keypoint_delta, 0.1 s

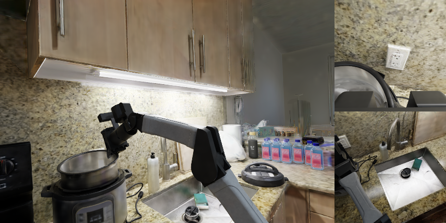R -240 166 667, -67 43 60, 62 -11 77, 12. Camera 576, 0 -1 100, 100 4 0

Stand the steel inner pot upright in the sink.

R499500508509490518495492499
